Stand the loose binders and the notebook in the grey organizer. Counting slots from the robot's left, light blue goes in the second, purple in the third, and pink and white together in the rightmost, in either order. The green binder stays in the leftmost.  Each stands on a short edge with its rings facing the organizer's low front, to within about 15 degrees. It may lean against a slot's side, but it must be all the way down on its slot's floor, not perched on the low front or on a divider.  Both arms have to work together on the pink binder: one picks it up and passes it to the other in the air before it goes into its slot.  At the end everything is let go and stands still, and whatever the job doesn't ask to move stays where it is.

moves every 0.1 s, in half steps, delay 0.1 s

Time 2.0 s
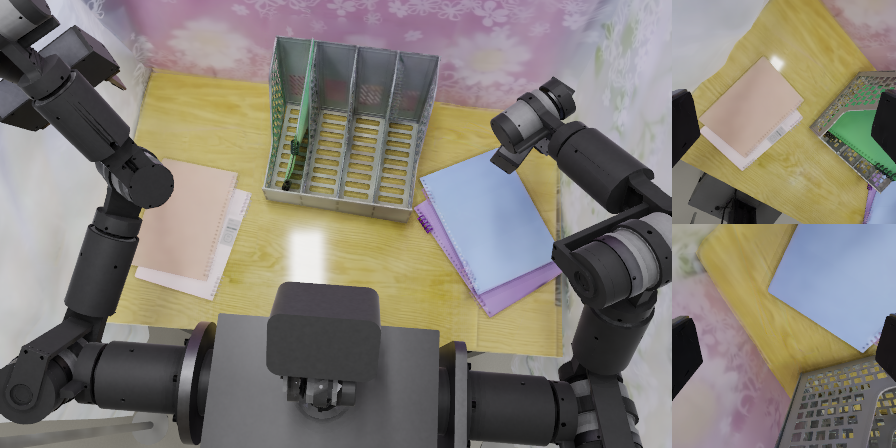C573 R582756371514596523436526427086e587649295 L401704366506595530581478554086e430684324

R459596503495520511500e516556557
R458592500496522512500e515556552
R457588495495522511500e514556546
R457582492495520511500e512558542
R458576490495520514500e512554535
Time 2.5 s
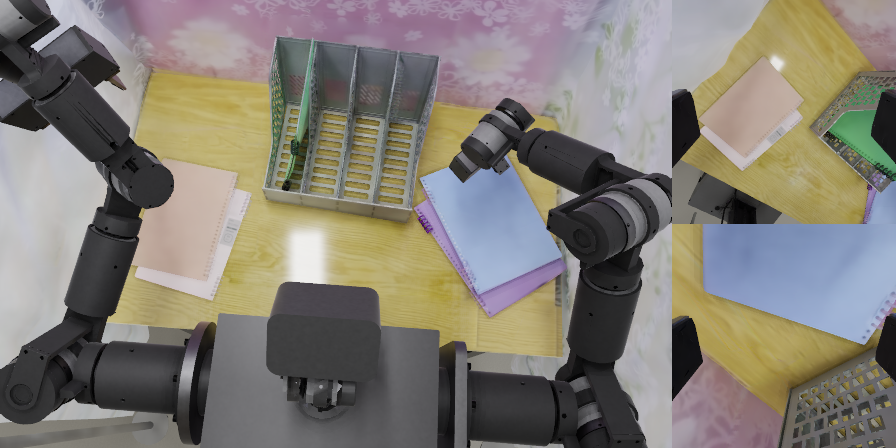C573 R571778371507598517421516440086e590663308 L401704366506595530581478554086e430684324

R460570487495520511500e510552531
R463564487495518511500e508550527
R466556486496516509500e510544521
R471548485497514508500e507540517
R475538487497512508500e507532515
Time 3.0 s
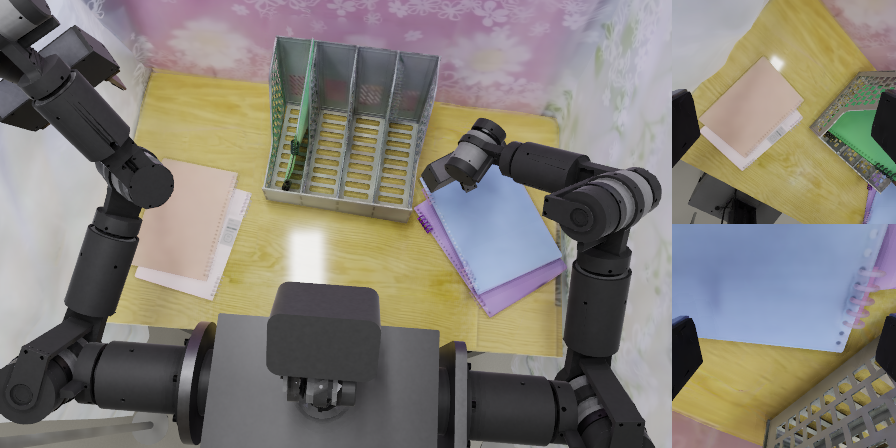C573 R560795369499599514411505455086e592676315 L401704366506595530581478554086e430684324

R482530490495510507500e505526511
R488522492498508503500e503520507
R495512494e502510504
R499504497e502504501
R504500498
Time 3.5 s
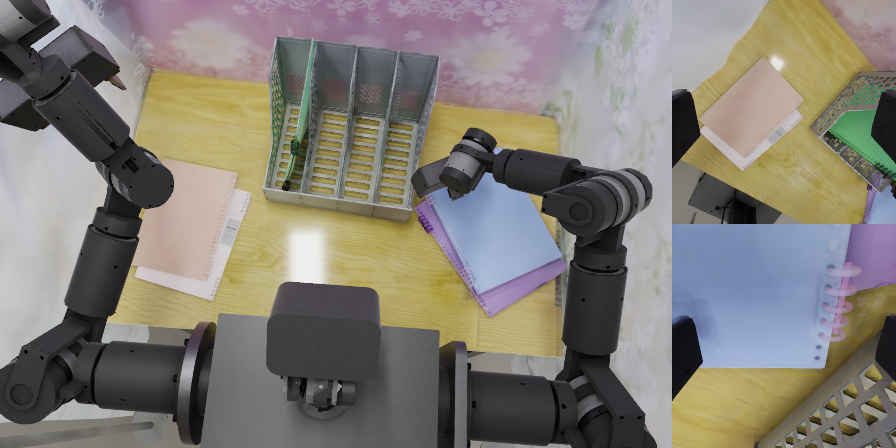C573 R555801367495599512408500461086e593682318 L401704366506595530581478554086e430684324

R504500498
hold
R506502499
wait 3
R499500497499500502478
R499502497499500502478
R499504497500500500493
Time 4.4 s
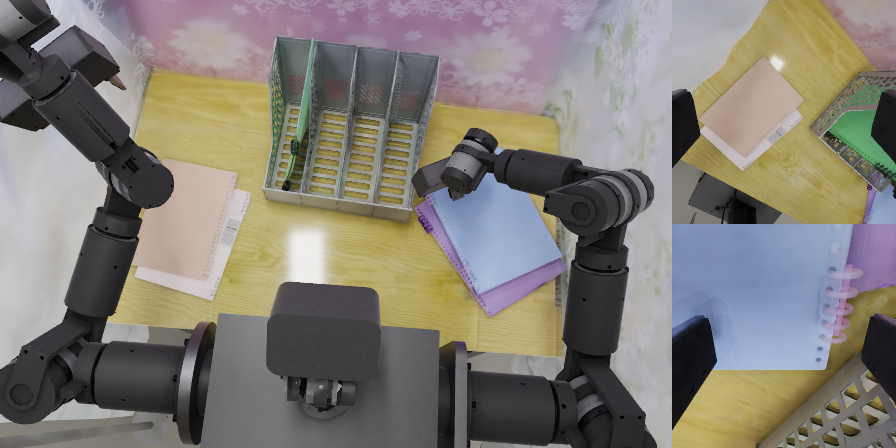C573 R556801367495599512408500462069e594682318 L401704366506595530581478554086e430684324

R498504496
R498502496
R501502496
R499504494
R498504496
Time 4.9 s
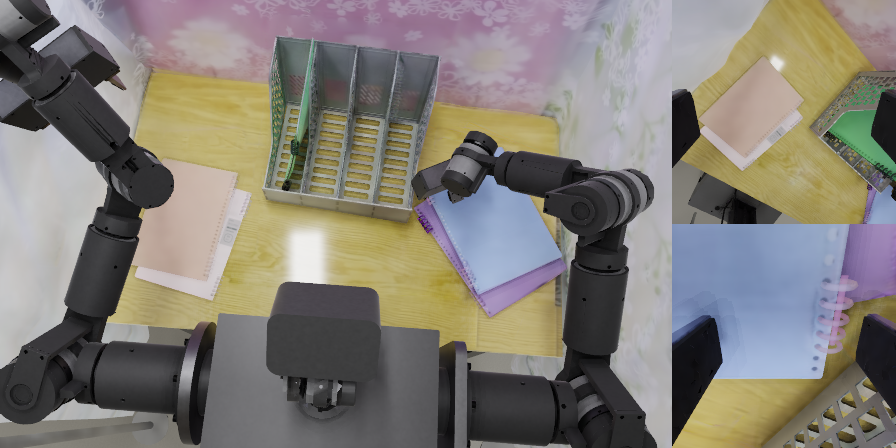C573 R555802365495599512408500462066e594682318 L401704366506595530581478554086e430684324

R498502496
R498502496
R499504497
R499504497e509508501
R499502494
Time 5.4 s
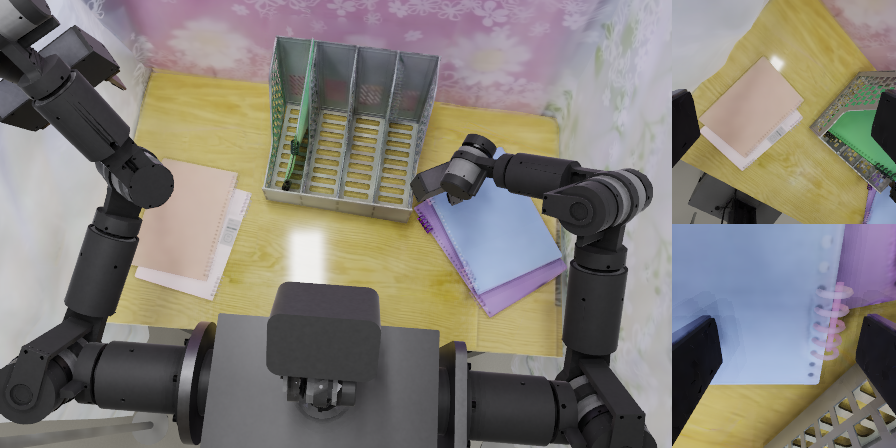C573 R555803365495599512408500462066e594682318 L401704366506595530581478554086e430684324

R499502494
R498502496
R499504497
R500506500
R500506500
